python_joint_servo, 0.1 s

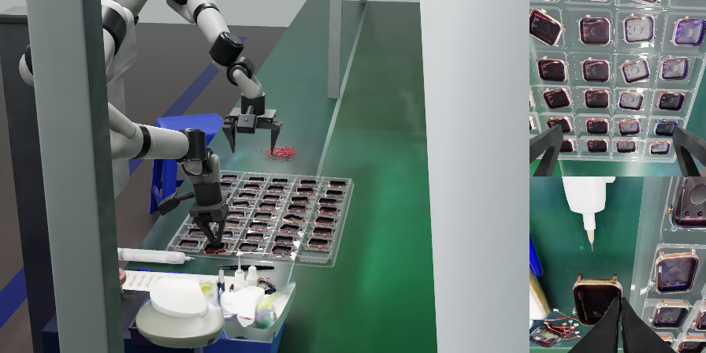R joints -32 65 -71 -132 -72 -22 -66, 271 -108 49, 14 -1 -99, 0 100 -1, 2. L joints -54 74 -75 -141 -6 57 -58, 300 187 155, -1 1 -100, -100 -1 1, 89. Camera 633 -1735 830, -15 92 -36, 99 16 0
right.servo_j([-0.565, 1.133, -1.237, -2.312, -1.249, -0.386, -1.153])
right.gripper.move(0.002)
left.servo_j([-0.950, 1.290, -1.312, -2.465, -0.112, 1.003, -1.007])
left.gripper.move(0.089)

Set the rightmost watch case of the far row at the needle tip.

right.servo_j([-0.561, 1.143, -1.242, -2.324, -1.256, -0.373, -1.152])
right.gripper.move(0.000)
